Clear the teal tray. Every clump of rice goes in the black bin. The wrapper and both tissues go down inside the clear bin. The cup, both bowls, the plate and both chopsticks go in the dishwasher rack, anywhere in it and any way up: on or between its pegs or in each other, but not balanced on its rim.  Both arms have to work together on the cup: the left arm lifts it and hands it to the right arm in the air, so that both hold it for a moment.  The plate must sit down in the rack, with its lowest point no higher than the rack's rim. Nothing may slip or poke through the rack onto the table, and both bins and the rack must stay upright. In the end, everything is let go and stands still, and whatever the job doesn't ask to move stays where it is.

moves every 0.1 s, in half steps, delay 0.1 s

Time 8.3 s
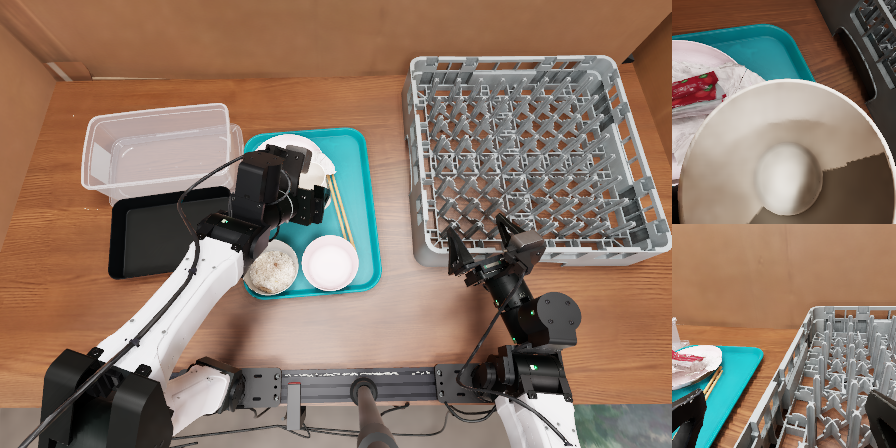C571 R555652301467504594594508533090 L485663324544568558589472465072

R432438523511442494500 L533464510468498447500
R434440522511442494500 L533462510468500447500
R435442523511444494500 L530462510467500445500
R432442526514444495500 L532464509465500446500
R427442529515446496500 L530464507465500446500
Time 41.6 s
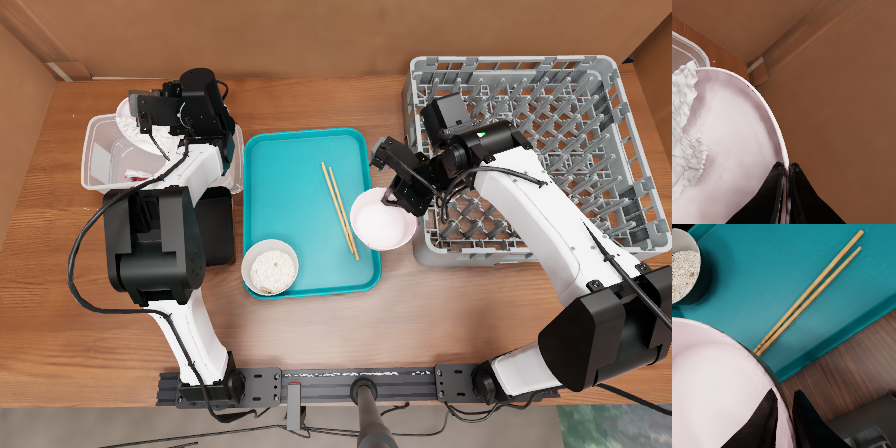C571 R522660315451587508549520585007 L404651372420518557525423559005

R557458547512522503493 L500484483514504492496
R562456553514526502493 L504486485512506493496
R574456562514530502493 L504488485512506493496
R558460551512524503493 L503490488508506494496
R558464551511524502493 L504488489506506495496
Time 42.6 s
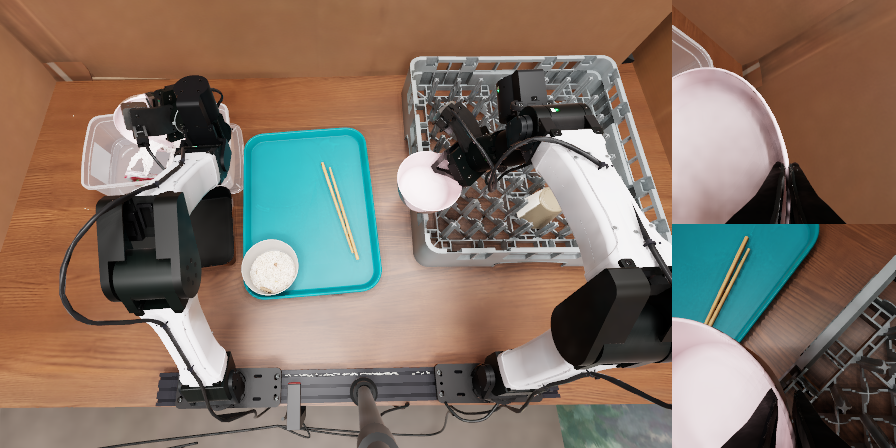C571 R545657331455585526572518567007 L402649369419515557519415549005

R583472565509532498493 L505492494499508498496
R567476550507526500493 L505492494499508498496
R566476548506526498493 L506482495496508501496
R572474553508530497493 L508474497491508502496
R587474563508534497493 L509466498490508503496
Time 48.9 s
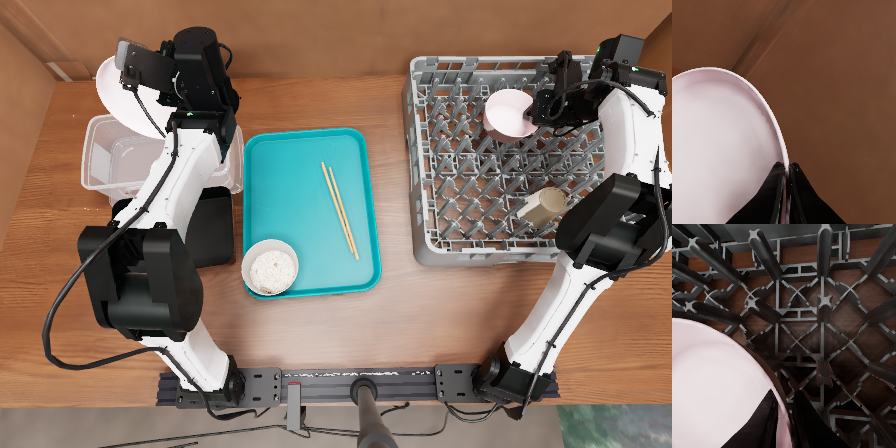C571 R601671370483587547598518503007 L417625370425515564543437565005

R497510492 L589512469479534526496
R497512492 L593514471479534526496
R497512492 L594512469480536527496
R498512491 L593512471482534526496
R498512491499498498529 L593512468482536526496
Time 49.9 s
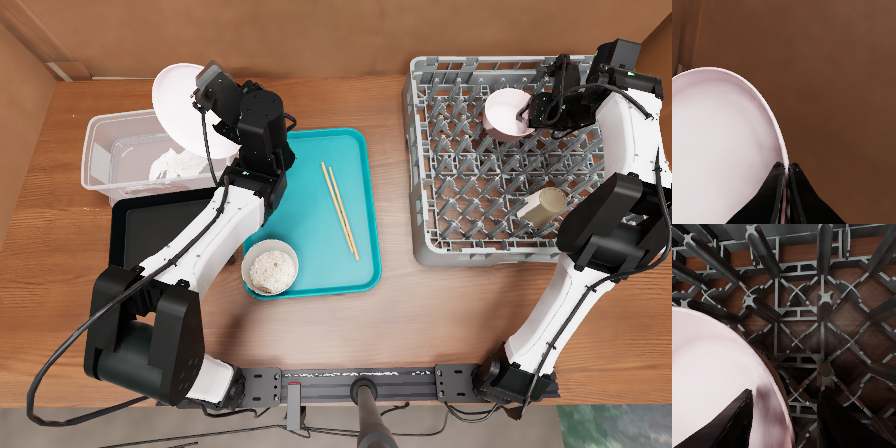C571 R601672370483586548598518503035 L450627358449509586578462550005

R499482498503498498500 L592514466485534526496
R500468500506498498500 L594514465486536528496
R501456502509498496500 L589512466488536527496
R507426502512498496500 L588514467488534527496
R510396503514498495500 L588516467488534527496
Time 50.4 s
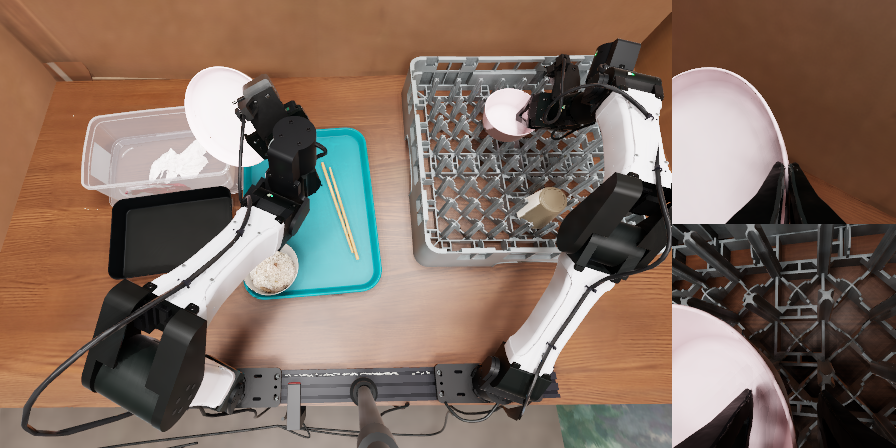C571 R601672369483587547598518502035 L469629352466510594591479535005

R515372506518500494500 L588516464486534525496
R515398506518498494500 L564514469490528520496
R520426477511504494500 L564514469490528520496
R522442446505510496500 L570518467490530523496
R527434422504514495500 L587520463486534525496
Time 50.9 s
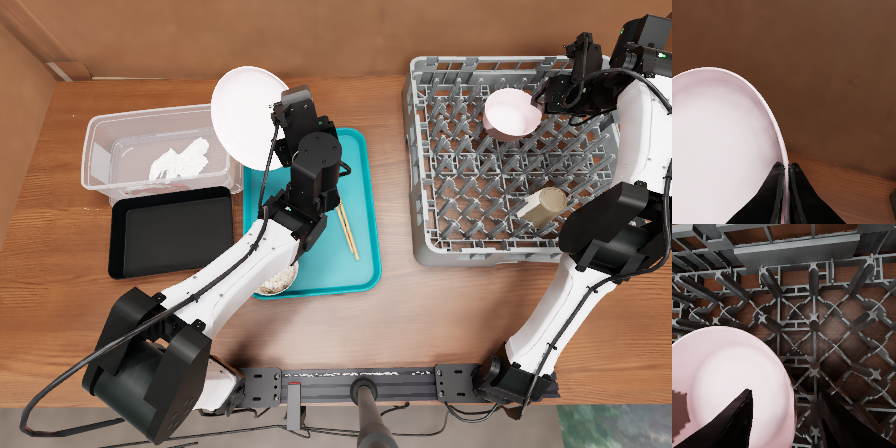C571 R603660369485585550599516501035 L481630348478511597597489523005

R532428416508518491500 L590522460485536526496
R531438412507520490500 L588518461488534527496
R528460407501522492500 L587510463491534524496
R520476433500516493500 L567504473493528518496
R523480433500518493500 L566502475495528516496
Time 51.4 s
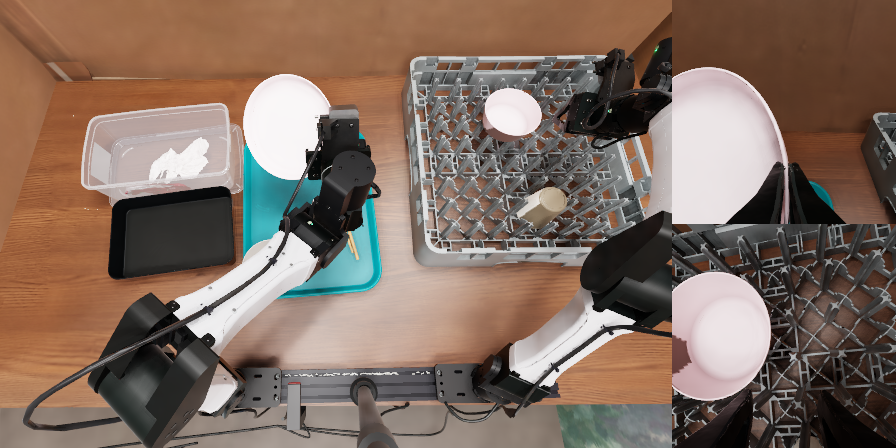C571 R608652353493586551599514490035 L497635342494518598600505505005

R524480425500520493500 L574498475495528516496
R527476410500522493500 L589498469493532520496
R524470432504518492500 L572500476495528516496
R524472432504518492500 L573506478493528518496
R521480424500518493500 L578516477490528520496
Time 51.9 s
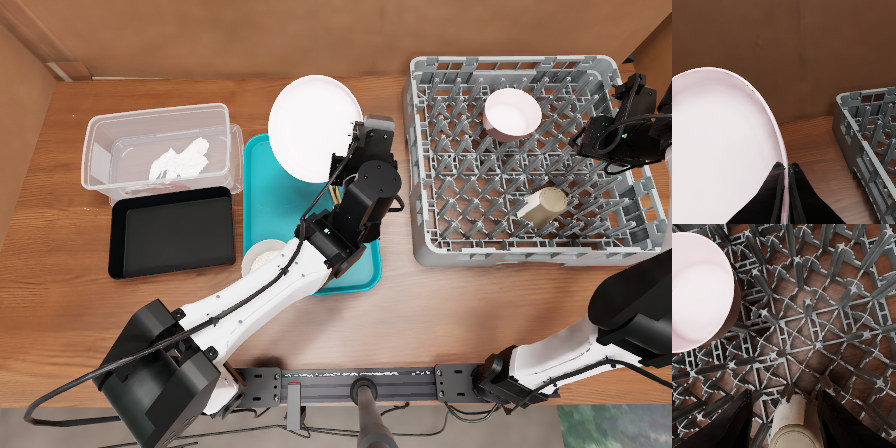C571 R612651339501587549597511478035 L509634337506522597599514491005

R525484409498522494500 L593518471491532522496
R520480430501518492500 L575514477494528515496
R519480428501518492500 L572514476493528518496
R521486422500518493500 L576516475490528520496
R526488408498522494500 L592516469491532522496
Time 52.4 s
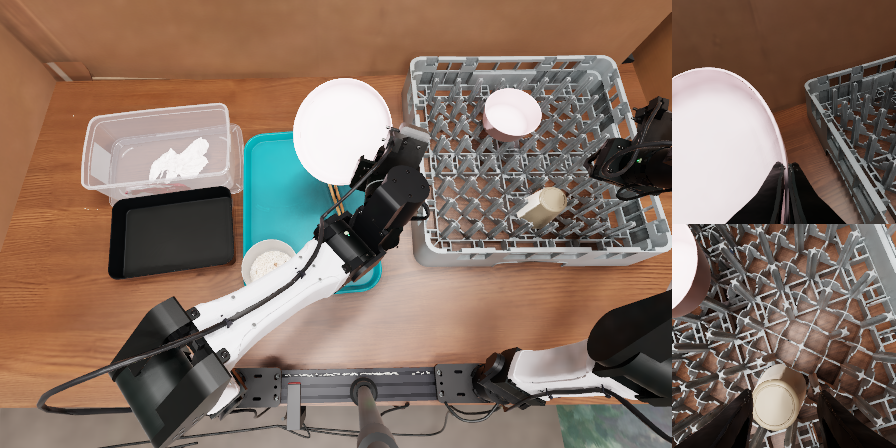C571 R616650324509588547594509466035 L522636332517529594594524476005

R520486430500516493500 L575512474494528515496
R516488428498516494500 L572516473492528516496
R516492421498516494500 L577516473492528519496
R521494404495520494500 L590518467491532522496
R513490428497516492500 L574516472494528515496
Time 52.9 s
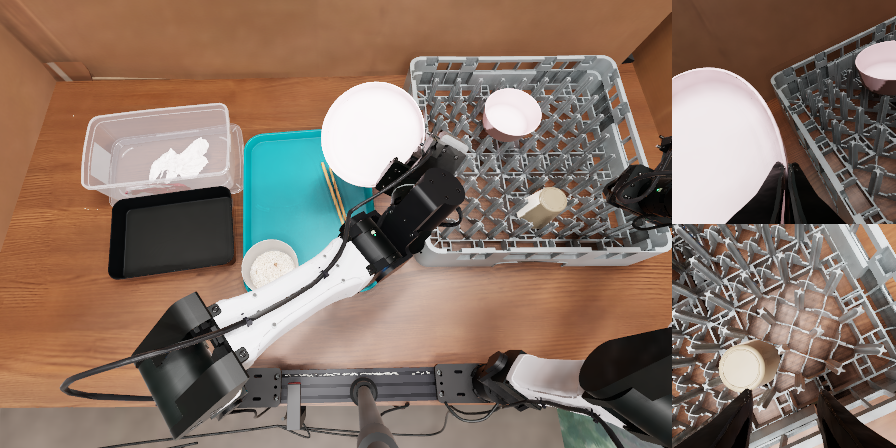C571 R620649312516588544589506455035 L534638328526536590587531462005

R513492430497514492500 L576516471492530516496
R513496423495516494500 L582518469490530520496
R517498412494518495500 L592516463490534520496
R514494425497514492500 L599518459490536520496
R509496436497510492500 L599520459490538520496
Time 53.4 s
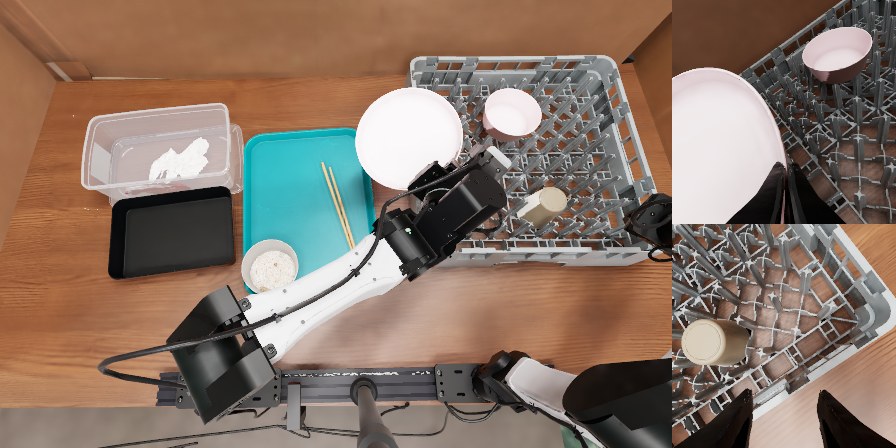C571 R625648298523589540583504444035 L548640323535545582576537447005

R505500444495508494500 L596518461490536520496
R504500455496504495500 L597522460490536520496
R501500464496502495500 L598522457490536520496
R497502470 L596522458490536520496
R495502476 L591534457490536520496
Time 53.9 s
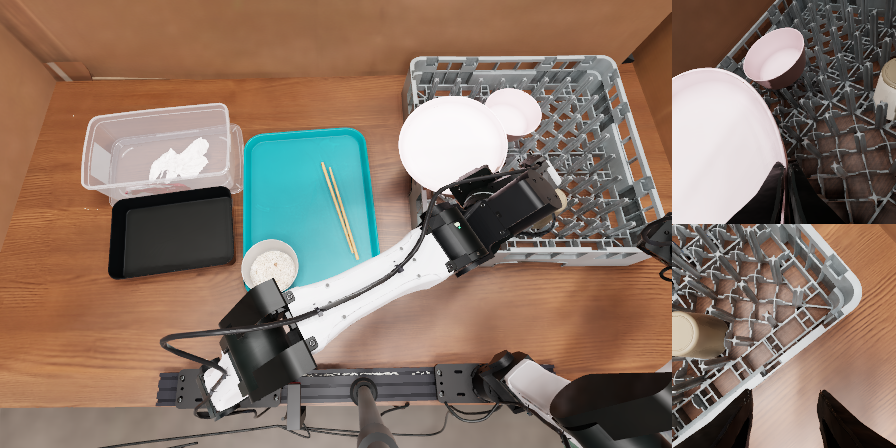C571 R627647290527589537579502439035 L565642318542556571560542432005

R493502480 L589546459490534520496
R492502486 L580556460488532521496
R490502487 L560548467491526514496
R492502486 L541550475493520510496
R492502486 L527546480494516509496
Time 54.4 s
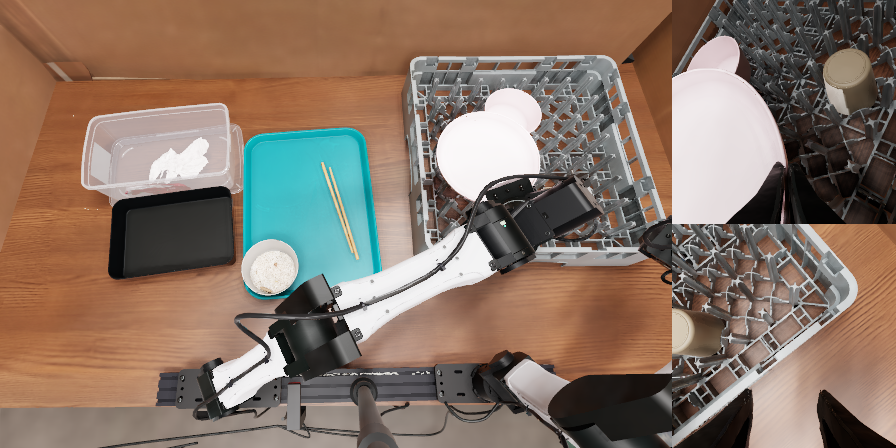C571 R627647289528589537579501439035 L578649313546565561543544421005

R490502487 L521548482494512509496
R490502487 L518552481493512510496
R490502487 L517550480492510509496
R490500487 L517542480493510508496
R492500489 L517536480495510506496
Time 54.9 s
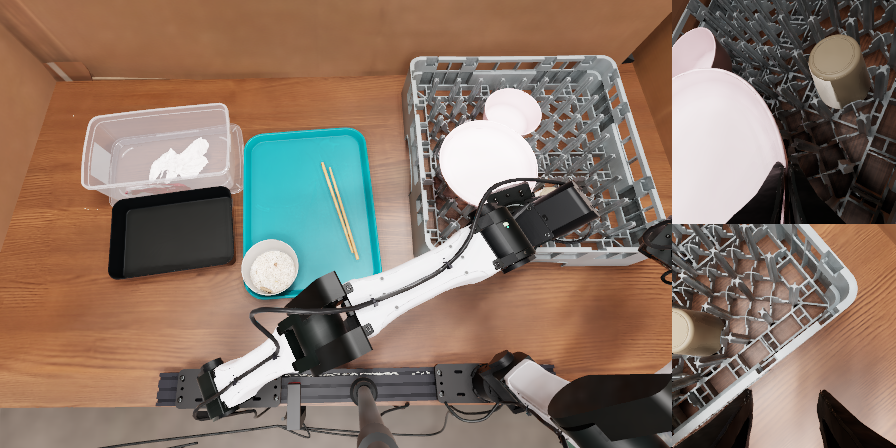C571 R627647289527589537579501439035 L580656312545568558539544419005

R496498491 L516532481496510505496
R497502492 L516534481495510506496
R497502492 L516536481495510506496
R497502492 L516534481495510506496
R497502492 L514530482495508504496
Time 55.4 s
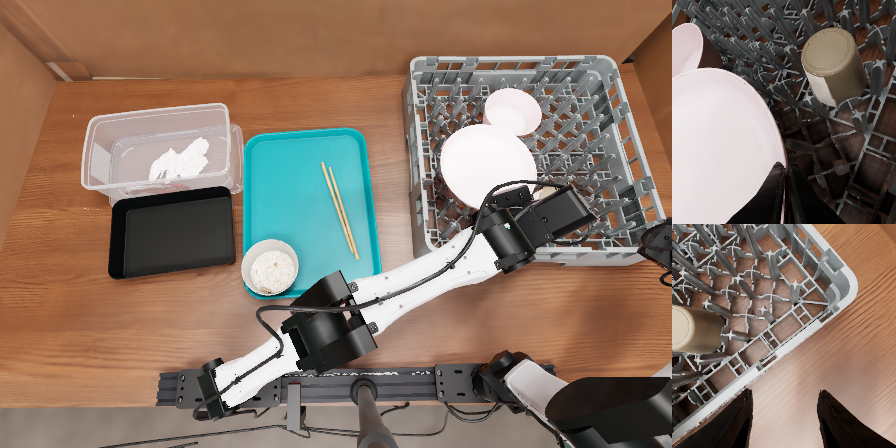C571 R627647289528589537579501439035 L581659312544569557538543418005

R497502492 L512522483497508502496
R498500494 L511518482497508502496
R499498496 L510518483497508502496
L510518483497508502496
L510520483495508504496
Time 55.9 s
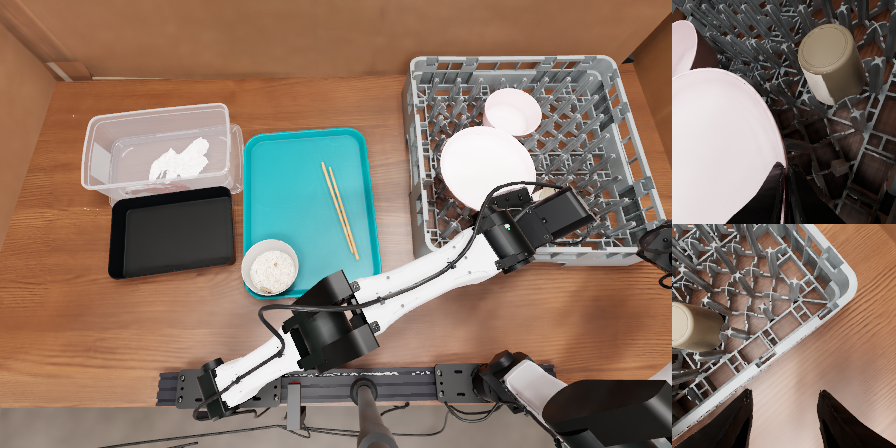C571 R626647288528589537580500439035 L581659312544570557537543418005

L510520483495508504496
L510520483495508504496
L510518483497508502496
L510520483498508504496
L510520483496508505496
L510520483496508505496
L510518483497508502496
L510518483497508502496
L510520483495508504496
L510520483496508505496
L510520483496508505496
L508520484497506502496
L510520483497506502496
L508522484496506505496
L508522484496506505496
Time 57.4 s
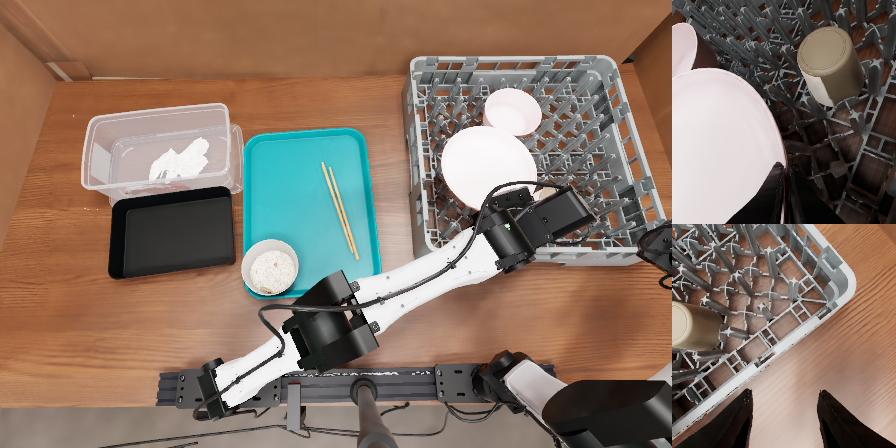C571 R626647288528589537580500439035 L582659312545569557537543418005

L508520484497506502496
L508520484497506502496
L508520484495506504496
L508522484496506505496
L508520484496506505496
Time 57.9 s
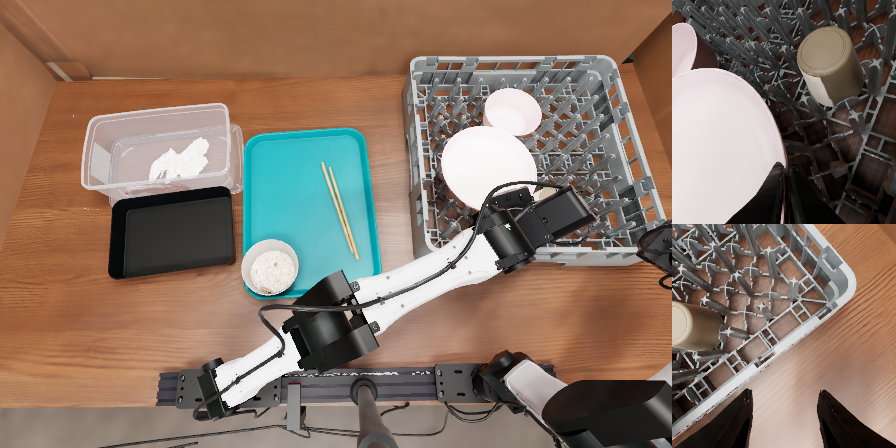C571 R626647288528589537580500439035 L581659312544569557537543418005

L510520483497506502496
L508520484497506502496
L508520484497506502496
L508522484496506505496
L508522484496506505496
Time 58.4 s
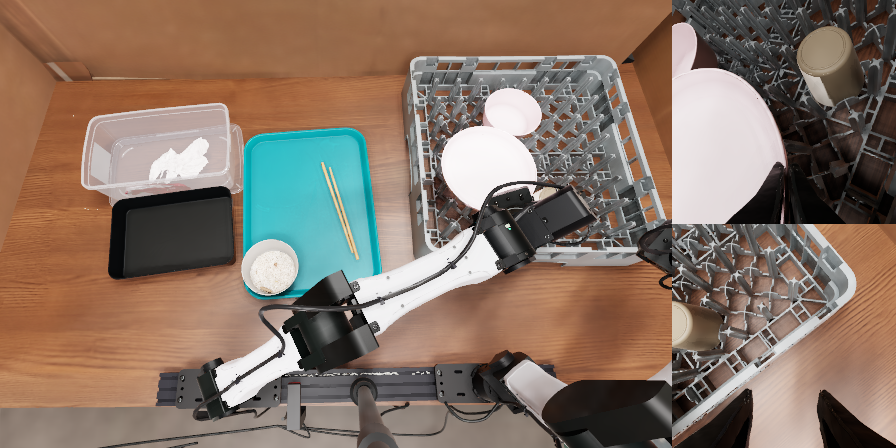C571 R626647288528589537580500439035 L581659312544570556537543418005

L510536483497506502496
L510550480497506502496
L508576477496506505496
L502592473494506509496
L501586474494506509496
L499582476496506508496
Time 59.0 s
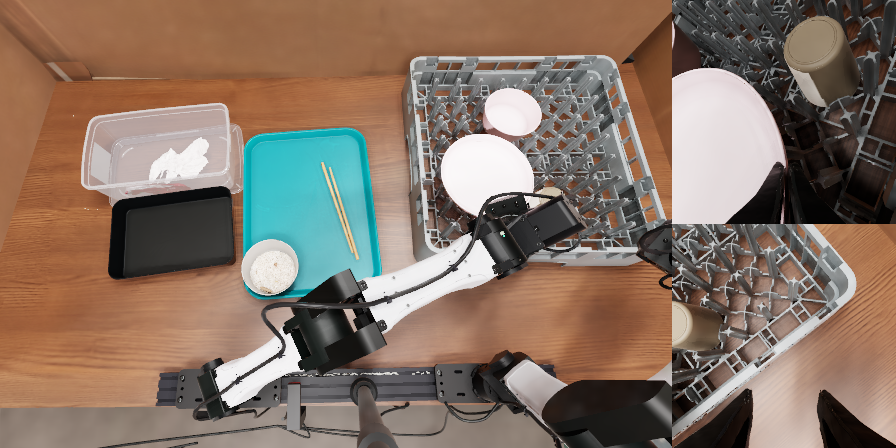C571 R626647288528589537580500439035 L583666311546569557537543418005

L500574477496506508496
L498568477494504509496
L499552478496504508496
L498546481496504508496
L497546482496504508532
